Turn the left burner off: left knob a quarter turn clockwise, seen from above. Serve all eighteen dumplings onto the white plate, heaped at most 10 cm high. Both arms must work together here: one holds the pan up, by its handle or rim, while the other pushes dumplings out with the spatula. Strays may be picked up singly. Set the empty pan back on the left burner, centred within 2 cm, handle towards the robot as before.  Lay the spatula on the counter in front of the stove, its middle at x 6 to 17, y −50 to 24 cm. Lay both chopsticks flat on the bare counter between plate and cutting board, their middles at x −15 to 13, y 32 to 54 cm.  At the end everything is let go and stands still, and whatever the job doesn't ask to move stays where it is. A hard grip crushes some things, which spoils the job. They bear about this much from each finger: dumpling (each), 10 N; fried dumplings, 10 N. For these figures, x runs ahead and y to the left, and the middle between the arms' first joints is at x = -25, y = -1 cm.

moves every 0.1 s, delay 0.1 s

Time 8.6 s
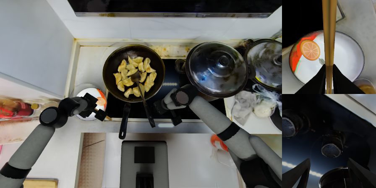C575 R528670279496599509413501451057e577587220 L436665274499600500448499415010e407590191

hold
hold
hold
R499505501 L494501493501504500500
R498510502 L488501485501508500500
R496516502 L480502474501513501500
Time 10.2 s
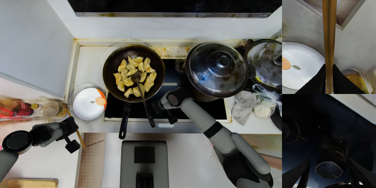C575 R527683280495600508413500451047e571595221 L413666249498600509413503451010e402567175

R499500501500500500488e498495501 L480512468499514501500
R499500502501500500492e497495502 L480514468499513502500
R500499502501500500492 L481515469500514501500
R500499502501500500492 L481516469499513501500
R500499503 L479516471500512502500
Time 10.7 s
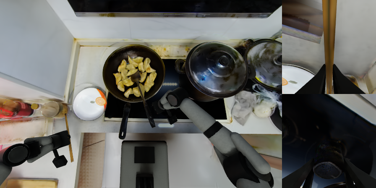C575 R527683280495600508413499451043e570594221 L403672234499599510404501474010e403561173

R499499502 L480518472500513502500
L480519470499513502500
R500499502501504500490 L481521471500512501500
R500499502501508500490 L480522471500512501500
R500500501501508500490 L483518475499509501500
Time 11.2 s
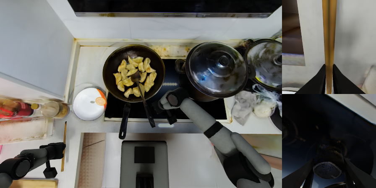C575 R527683280496600508411500455043e571594221 L394680223500599514400500497010e403561172

R501500502501512500490 L492521485499505501500
R500500502501517500490 L497525494
R500500502500520500490 L500524496
R501500502500520500490 L503520498
R501500502501520500490 L500510500500501501519
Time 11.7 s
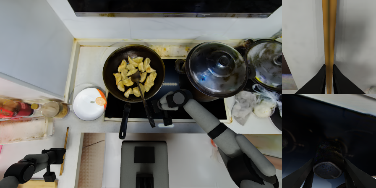C575 R527683280498600508402500481043e574594219 L393689218501599512400501500010e402566173

R501500502501520500490 L499505499500501501519
R501500502501521500490 L499503498500501501513
R502500502501521500490 L500503498
R502500502501520500490 L500501498
R503501502501520499490 L499500498
